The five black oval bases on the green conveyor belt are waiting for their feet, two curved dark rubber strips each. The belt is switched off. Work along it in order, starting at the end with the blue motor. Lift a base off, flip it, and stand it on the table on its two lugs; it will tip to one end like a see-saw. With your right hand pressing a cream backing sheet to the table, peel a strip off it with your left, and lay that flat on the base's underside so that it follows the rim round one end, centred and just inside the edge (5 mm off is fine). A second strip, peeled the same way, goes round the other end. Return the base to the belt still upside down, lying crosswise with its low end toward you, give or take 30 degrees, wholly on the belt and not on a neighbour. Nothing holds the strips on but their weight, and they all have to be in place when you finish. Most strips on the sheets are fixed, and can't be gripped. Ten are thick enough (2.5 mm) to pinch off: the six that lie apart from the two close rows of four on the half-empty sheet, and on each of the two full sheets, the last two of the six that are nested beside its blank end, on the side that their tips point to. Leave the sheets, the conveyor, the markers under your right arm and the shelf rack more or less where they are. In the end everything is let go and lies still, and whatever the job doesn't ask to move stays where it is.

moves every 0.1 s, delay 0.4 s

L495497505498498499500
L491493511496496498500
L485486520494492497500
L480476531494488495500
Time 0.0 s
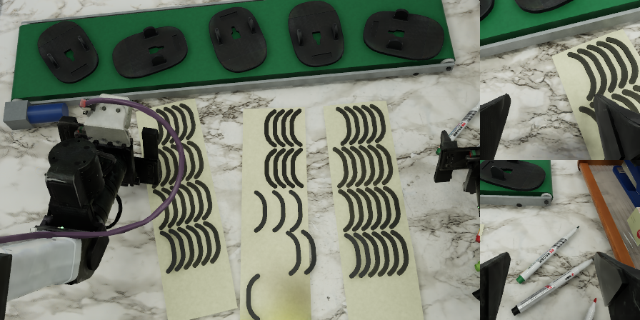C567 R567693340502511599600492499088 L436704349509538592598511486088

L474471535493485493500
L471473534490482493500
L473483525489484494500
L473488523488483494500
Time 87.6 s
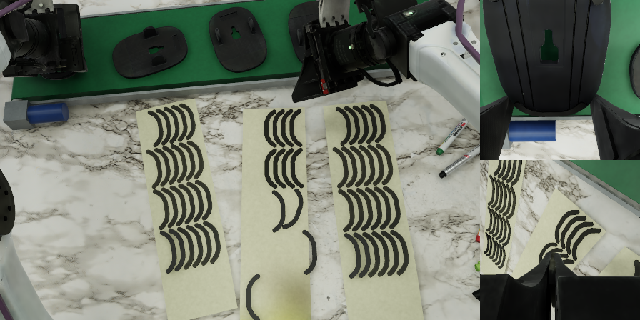C567 R502691357430569519569558545000 L406700380498586551600500505080

L500517495
L500517495
L500516495
L500516495
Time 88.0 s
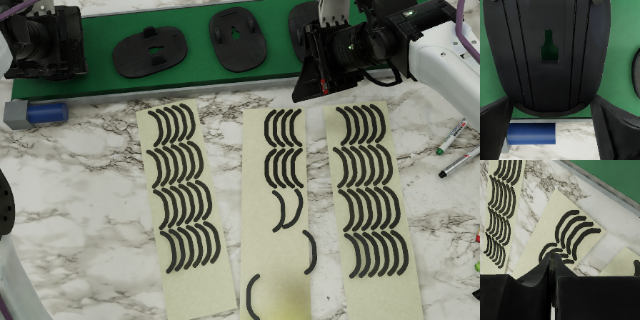C567 R502691357430569519569558545000 L406701380498586551600500505080

L501516494497500500490
L501516494497500500490
L501516494497500500490
L500513495497500500490
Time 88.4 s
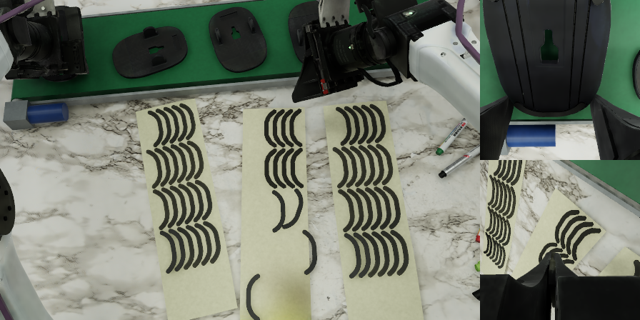C567 R502691357430569519569558545000 L406702380497586552600500505080

L500508497
L500505498
L500505499
L500505499
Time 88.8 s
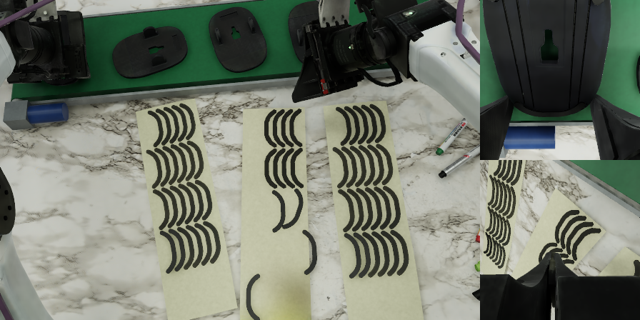C567 R502691357430569519569558545000 L406704379498586550600500505080

L500505499
L500504499
L500504499
L500504499
L500504499
L500505499
L500504499
L500500499499500500514
L500496499499500500508
L500496498499500500507
L500496497
L501495496
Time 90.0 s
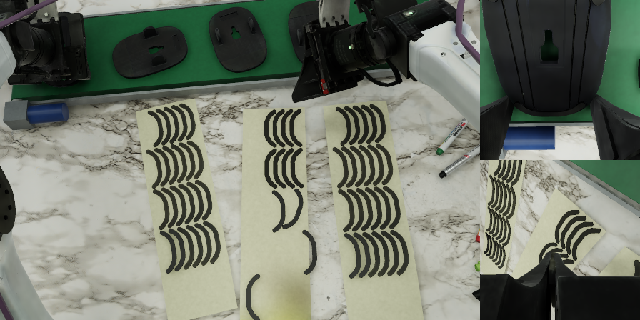C567 R502691357430569519569558545000 L406705379498586550600500505080

L501495494
L501493491
L501492489
L501490486
L502488482
L502478480
L502469479496500500500
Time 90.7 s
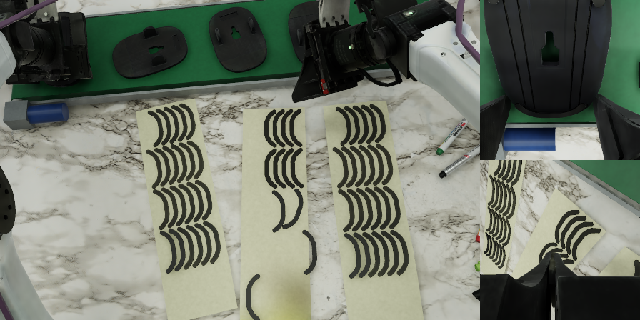C567 R502691357430569519569558545000 L406705380498586551600500505086

L502453478496500500500
L502437478
L510422485500507499500
L509426493503506499500
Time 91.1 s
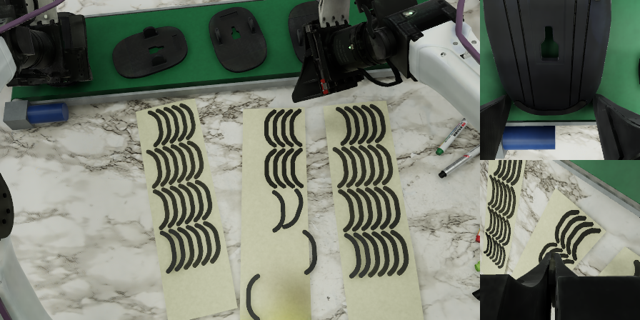C567 R502691357430569519569558545000 L406705378498586551600500505086

L517426495503512497500
L526442494501518494500
L533451495499525493500
L538462498500529491500
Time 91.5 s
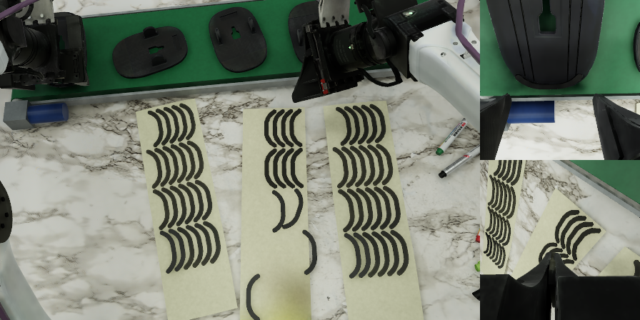C567 R502691357430569519569558545000 L406698374499589546600500503086

L540476499498531490500
L543487498498532490500
L544489499499532489500
L544486499502532489500
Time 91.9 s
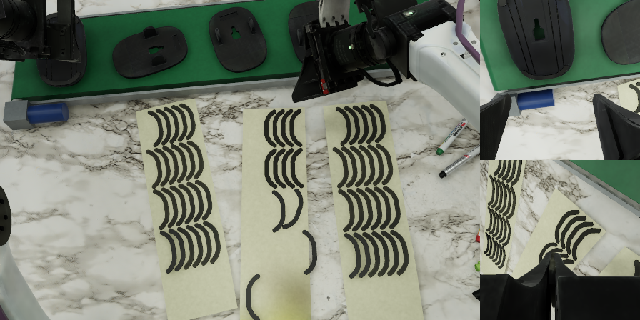C567 R502691357430569519569558545000 L409683377507587549599498489086

L544481501505532488500
L544479502507532488500
L544479502508531487500
L545480502509531486500
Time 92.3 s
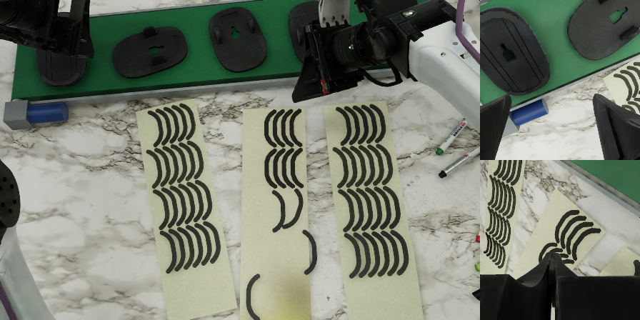C567 R502691357430569519569558545000 L417683379525586544593491463086

L545480501510530486500
L545479501512530485500
L545478501513529485500
L545478502515528484500
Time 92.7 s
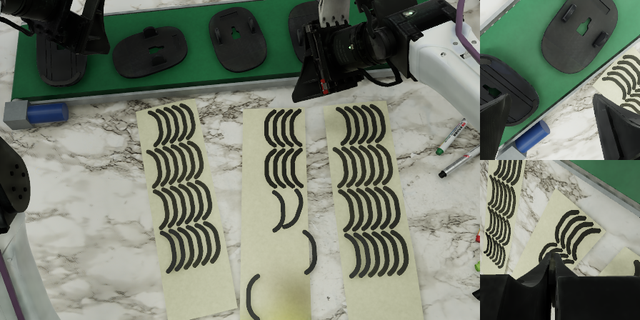C567 R502691357430569519569558545000 L425683383543581540579488440086

L545478502516528483500
L545483502517526483500
L544486505519525483500
L537494503515520486500
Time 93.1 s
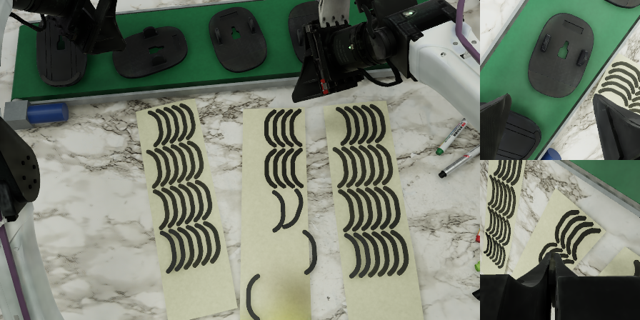C567 R502691357430569519569558545000 L433683386559573535560488421086

L530500501511515488500
L523503499507510490500
L519502497505507492500
L517496498505506493500
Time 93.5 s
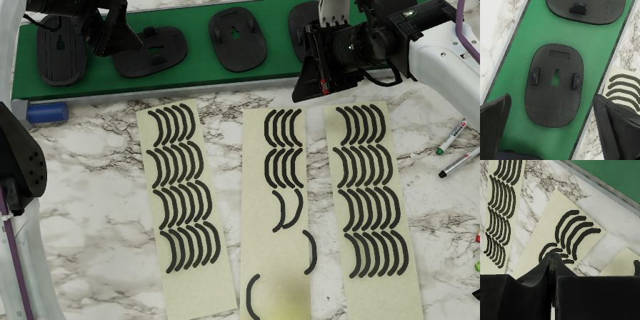C567 R502691357430569519569558545000 L441685388573561530542494409086

L515490498505505493500
L515485498504505494500
L515486496503505494500
L515486495502504494500
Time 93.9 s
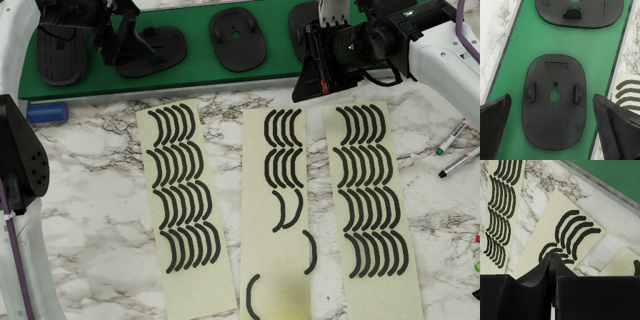C567 R502691357430569519569558545000 L444692389578556527535497406086

L515490494501504494500
L515490493500504494500
L514484494501504494500
L515482495501504494500
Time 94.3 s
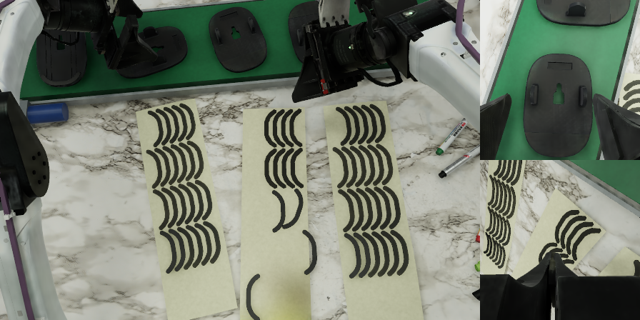C567 R502691357430569519569558545000 L445694390578555528534500406086

L515482494500504494500
L515482493500504494500
L515482492499504494500
L515482492499504494500
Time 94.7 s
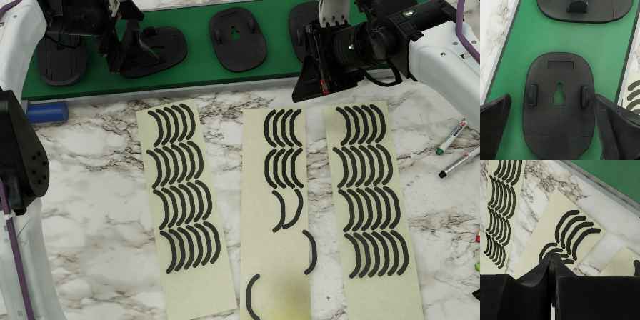C567 R502691357430569519569558545000 L445696390579555528534500406086

L513483493499503495500
L509485494499502496500
L504486496
L500487499
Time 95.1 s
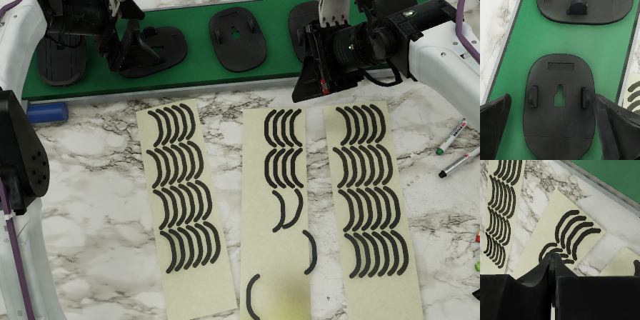C567 R502691357430569519569558545000 L445696390579554528533500406086

L499488501
L499489502
L499492501
L499494501
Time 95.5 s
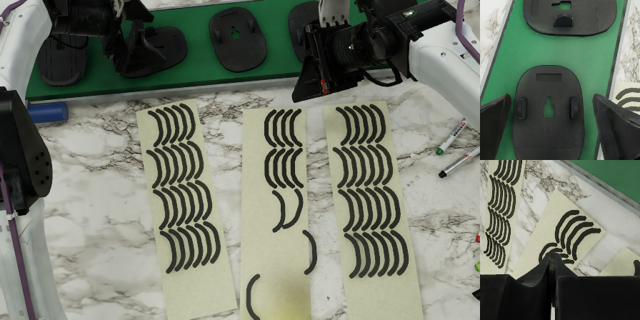C567 R502691357430569519569558545000 L449695388582551524530497405086

L499494501
L499496500
L499498500
hold
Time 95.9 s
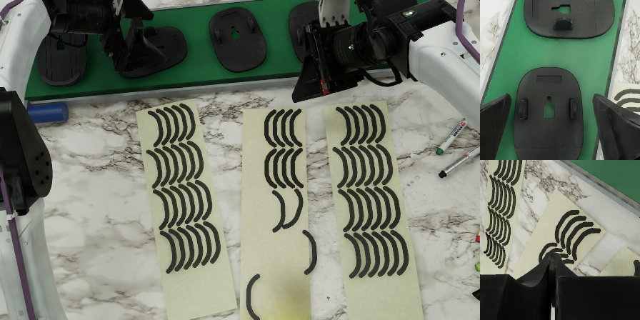C567 R502691357430569519569558545000 L449693388583551524530497405086

L499503500
L499505500
L499505500
L499505500
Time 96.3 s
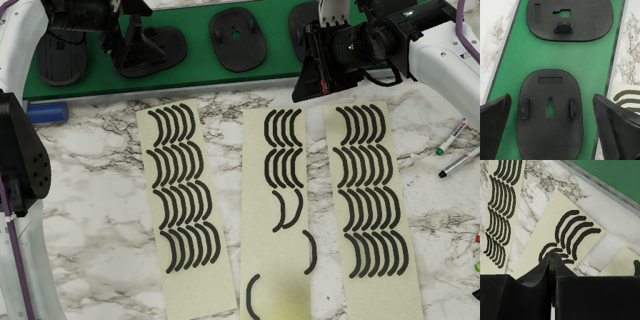C567 R502691357430569519569558545000 L449691388583550525530499405086

L499504500
L499504500
L500504500
L496506501
L492508502
L491512503
L489515503499500499500
L489519503
L489522503
L491525503
L494528503
L495527502
L495528501
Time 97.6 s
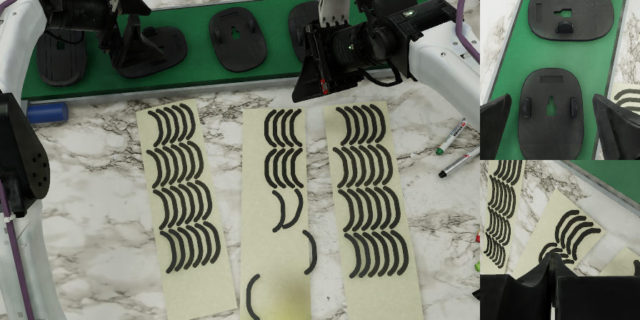C567 R502691357430569519569558545000 L448691388582550526530499405086

L495528501
L495528502
L495527502
L495525502
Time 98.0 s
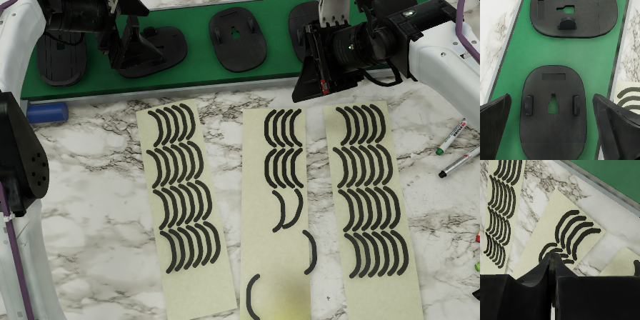C567 R502691357430569519569558545000 L447692388582550526531499405086

L495524501
L495523500
L495522500
L495520499
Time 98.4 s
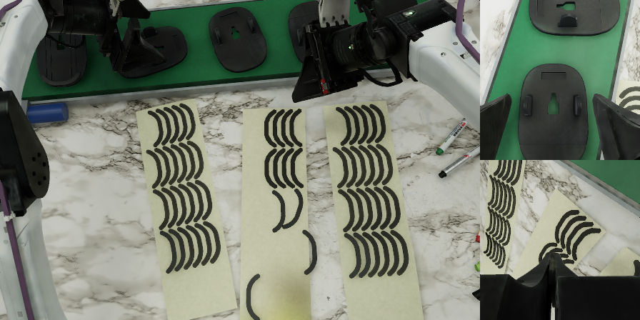C567 R502691357430569519569558545000 L447694389582550526530500405086

L496513499
L499503500
L501495501
L503494501
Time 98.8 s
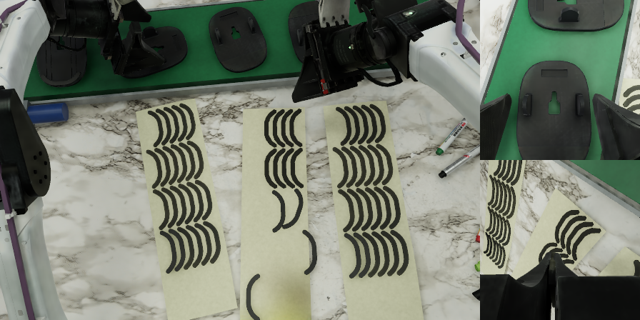C567 R502691357430569519569558545000 L447698389582551525530498405086

L502494501
L502495501
L501495501
L501496501
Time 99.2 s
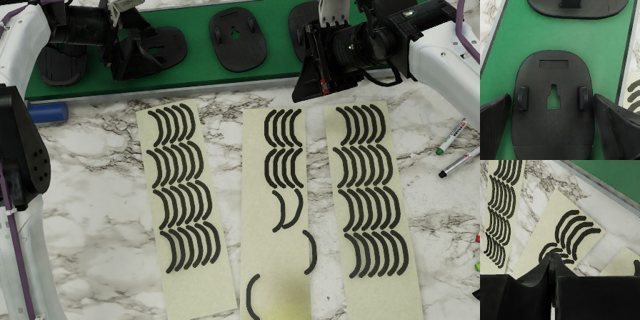C567 R502691357430569519569558545000 L446701388583550525530497405086

L501496501
L501496501
L501496501
R500500500500500500540 L501496501501500500464
R500500500500500500540 L501496501501500500464
R500500500500500500540 L501496501501500500472
R500500500500500500540 L500496501501500501486
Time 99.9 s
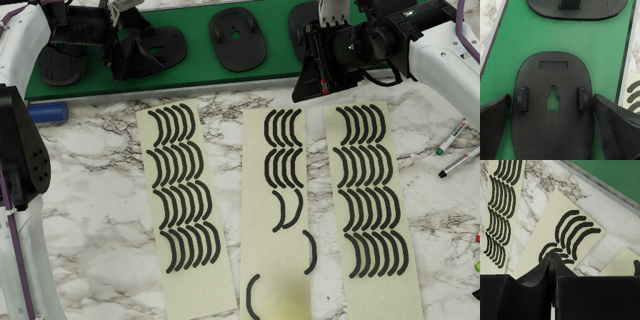C567 R502691357430569519569558545000 L446701388583550525530497405086

R498498497500502501540 L500487500501500501486
R496496494500504502533 L500478499501500501486
R496493491500507503511 L500464498
R495487490501509504505 L500453495
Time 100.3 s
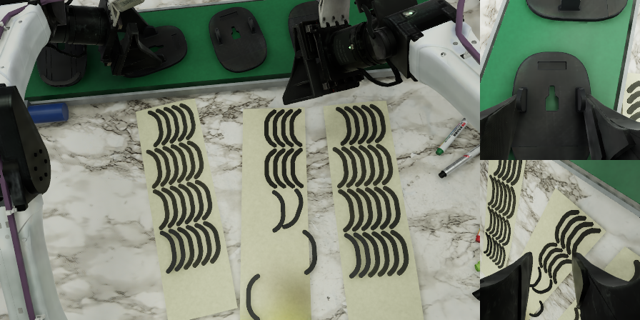C567 R502691357430569519569558545048 L446701389583550525530497405065

R493482495503507504500 L500459494
R492479498505508505500 L505457488496496498490
R492481498504508506500 L510457482492492496490
R495487495503509505500 L512458480491491495490
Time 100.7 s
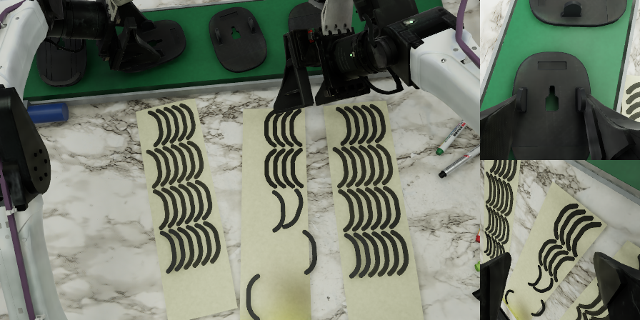C567 R503693355430569519570559540087 L446697390583549525530498405065

R494483492502511507500 L514460480490487493490
R493479491503513508500 L517465481489483491490
R492475489503515510500 L518475480486480489490
R491471489504516512500 L518478484486479487490
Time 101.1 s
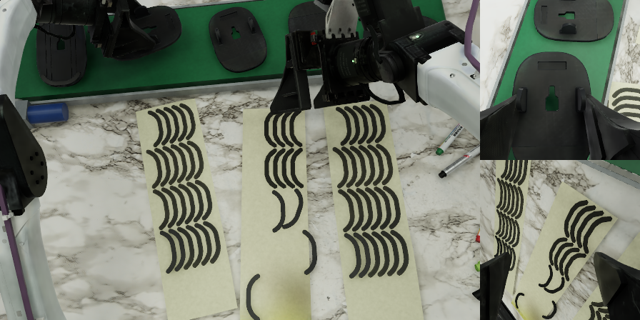C567 R502689352430567525571561536087 L446686388583549527533495406065

R490471491504517513500 L516479489487478487490
R491472491503518514500 L515482491488477486490
R491472492503518515500 L515484491488477486490
R492473492503518515500 L515483492488477485490
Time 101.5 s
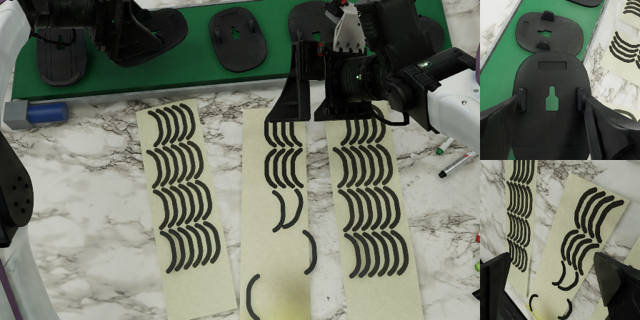C567 R502686347430563532571565528087 L451676379583545532544480412065

R492472492503517516500 L515481493489477484490
R492471492503517517500 L514480494490477483490
R493471492503516518500 L514481493490478482490
R493471491503516518500 L514481494490478482490
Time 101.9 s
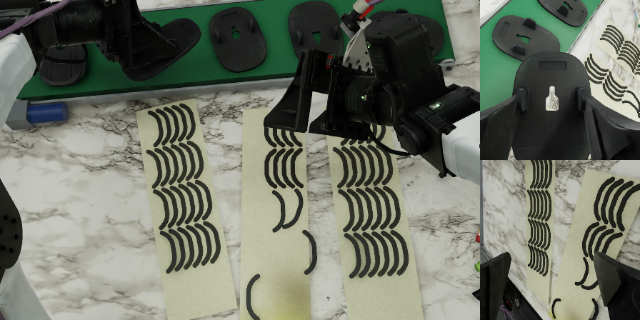C567 R500681341429556543567572518087 L457673373583540539554461426065

R494471491503516519500 L515480494490479481490
R494470491503515519500 L514480493490479480490
R495470491503515520500 L514480493491480478490
R495470492504514520500 L513480493492480478490
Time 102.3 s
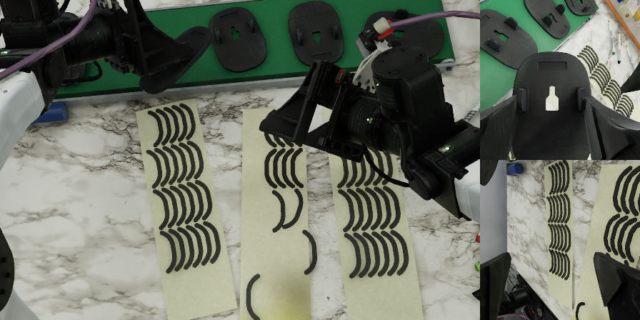C567 R499676336429547552560580509087 L462669367581534548558442443065

R496471491503514521500 L513479493492480477490
R496471490503513521500 L513478493492481476490
R497470490503513521500 L512477493493482475490
R497469491503512522500 L511476494493482474490
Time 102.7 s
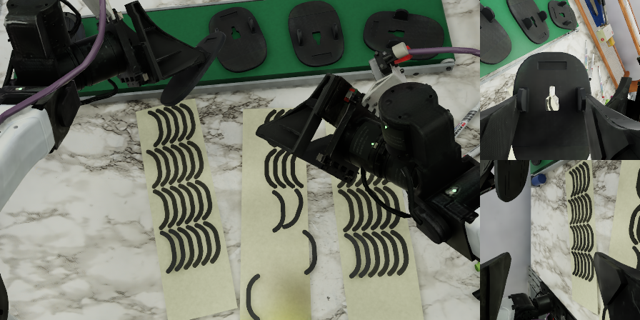C567 R498670330430537561548587503087 L468666361579527555554425460065

R498469491504512522500 L511477494493483474490
R498471492503511522500 L511476493494483473490
R497474497503510520500 L509475493495484473490
R496475501503508518500 L507476494496485475490
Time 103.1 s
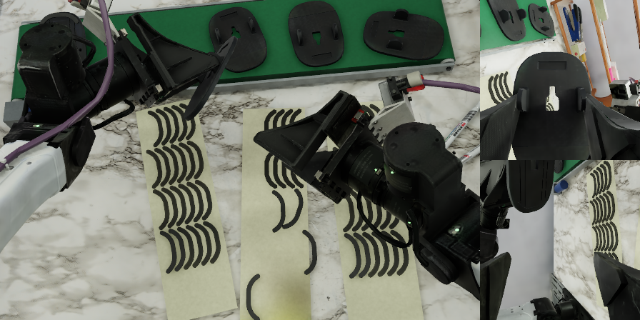C567 R496665325431526567534594500087 L473663355577520561541412477065

R497479505503507514500 L502477499498487479490
R495485507502506511500 L500478501500488482490
R494492507501505508500 L498480502501489484490
R492497508501504507500 L498484500501490486490
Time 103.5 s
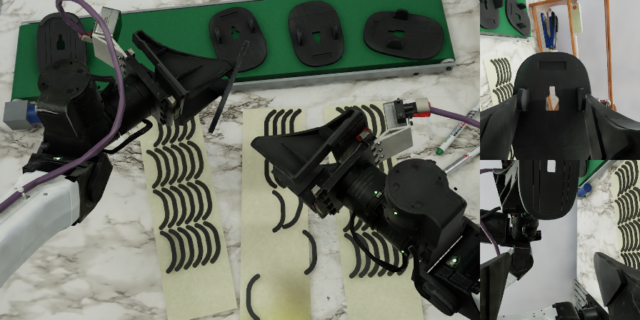C567 R495660321433514573519598499087 L479661350574512566523403492065

R493497509501503505500 L497485500501491488490
R493495511501502505500 L496486501502491489490
R493493512502502504500 L495486502502491491490
R493490514502502504500 L495488502503492491490
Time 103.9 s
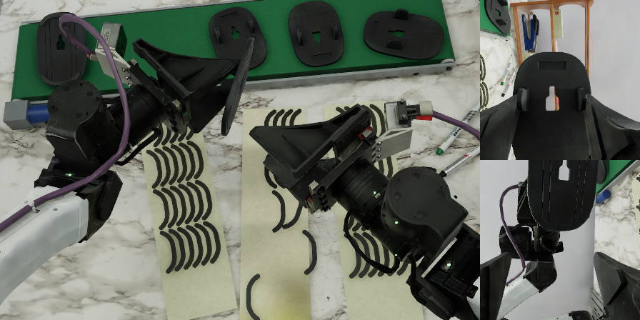C567 R494656322435507575510599500087 L481658348572505569509400498065

R494488512502502504500 L495489502503492493490
R495487510503502505500 L494490503504493495490
R496489507503501504500 L493492504504493496490
R497490507502501504500 L493492504504493497490
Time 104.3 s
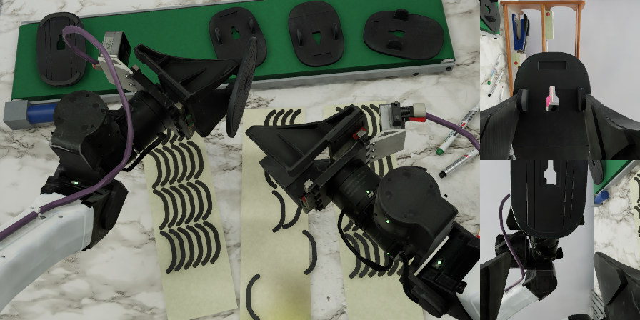C567 R492658323435507576510599499087 L483657347570502571502400501065

R497491507502501504500 L493492504504493497490
R497491507502502504500 L493493504503493497490
R498491507502502503500 L494493503503494497490
R499493505502501502500 L495493503503496498490
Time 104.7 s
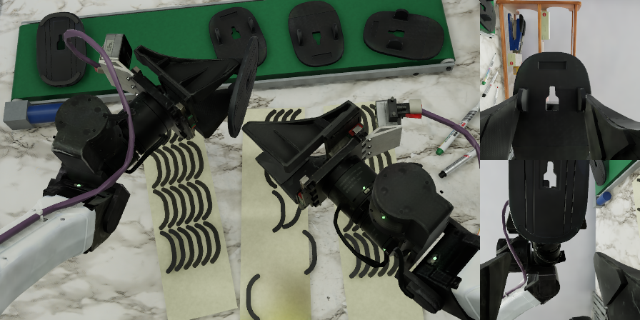C567 R491657324435506576509600499087 L483656346570501572499400502065

R500494503 L497495502502498499490
R501498502 L499498501
R501501501
R501503501
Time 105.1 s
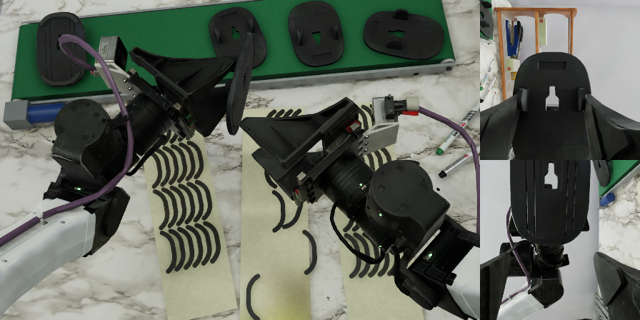C567 R491656325435504576507600500087 L482655347567498575497400500065

R501503500
R501503500
R500503500
R500503500
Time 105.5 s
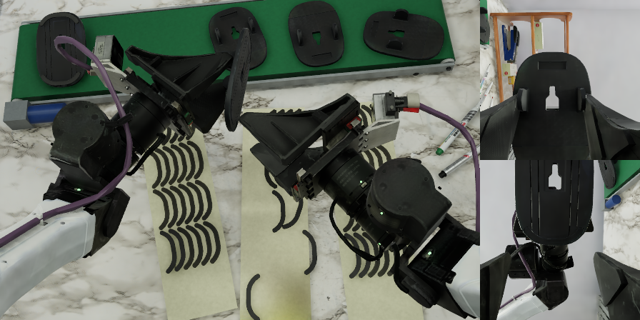C567 R491655325435502576506600502087 L481654348565496576496400498065

R500503500
R500502500
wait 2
R497502499
R493502498
R491502498499501499500
R489500498
R488497497
R487498496
R487500497498499499500
R487500496
R487499501
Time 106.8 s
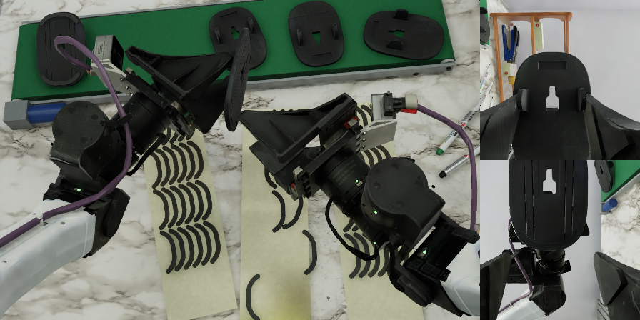C567 R490655327437503578506600501087 L481654348565496576496400498065

R488501506
R489503509
R491504509
R494503504
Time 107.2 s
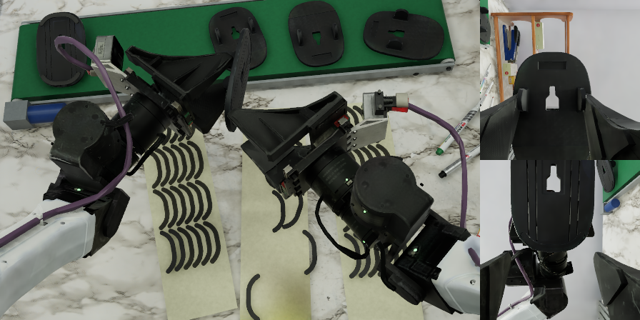C567 R487655327438503578506600501087 L481654348565497576497400499065

R497501505
R497501506
R496501505
R495501505
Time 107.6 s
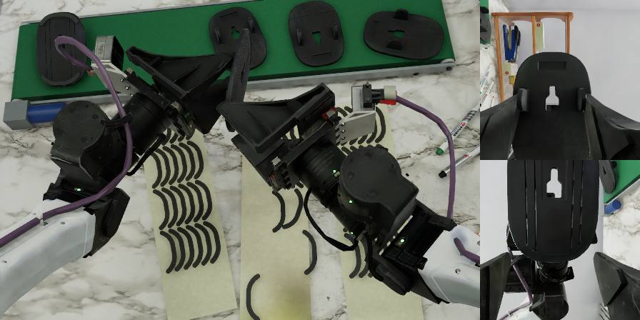C567 R484655330438504578507600501087 L481654348565497576497400499065

R495501503498498499500
R495501503
R495501503
R496502502498497500500
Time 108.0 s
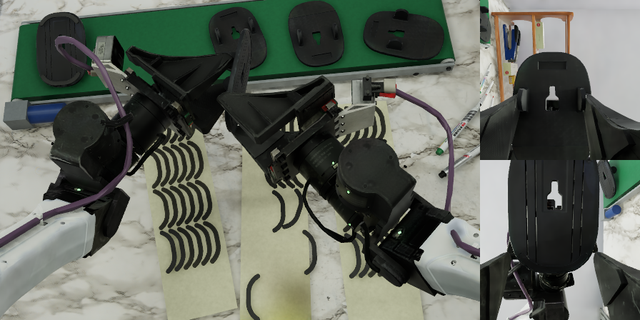C567 R484655332439504579507600501087 L481654347565497576497400499065

R497502500499497500500
R497502498499497500500
R496500497
R496500497
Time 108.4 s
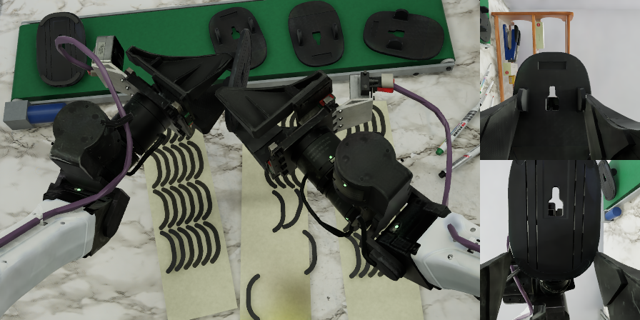C567 R484655334439504579507600500087 L481654347565497576497400499065

R496500497
R496500497
R497500498
R498500499
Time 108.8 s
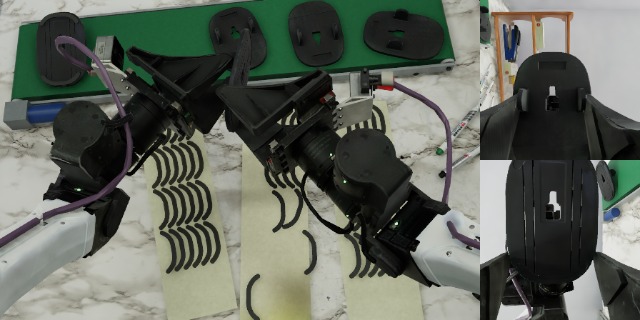C567 R484655334439504579507600500087 L481654347565497576497400499065

hold
hold
hold
hold
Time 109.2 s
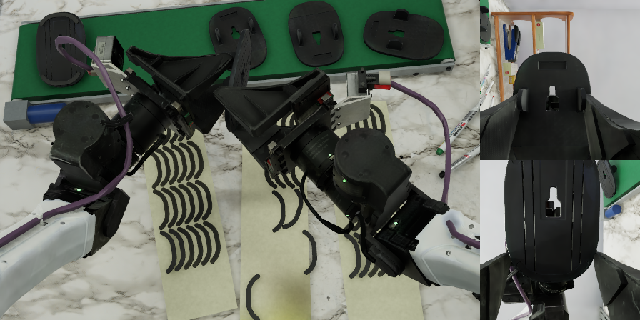C567 R483655334437504578507600500087 L481654347565497576497400499065

hold
hold
hold
R500500500500501500474
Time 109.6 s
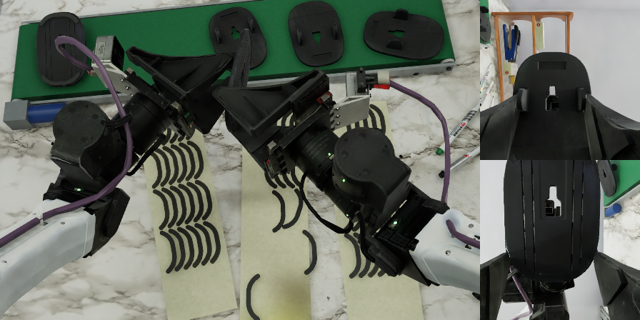C567 R483655334437505577507600500087 L481654347565497576497400499065

R501500500500501500474
R501499500500501500481
R501499501500501500482
R501499501500500500482
R501499501500500500482
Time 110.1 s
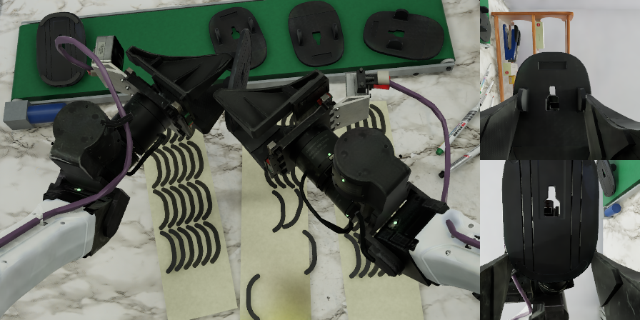C567 R483655334437505577507600499080 L481654347566497575497400499065

L499499500501500500523
L499499500501500500523
L500499500501500500521
R500496499
R502495499
R504495499
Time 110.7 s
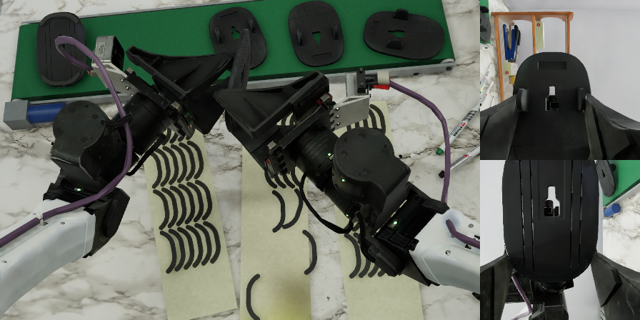C567 R483656334437505577507600499080 L481654347566497575497400499076

R510495498
R516495497
R518497495502500499490 L496500501
R518499492502500496490 L492501502
R508505488503498491490 L483502504
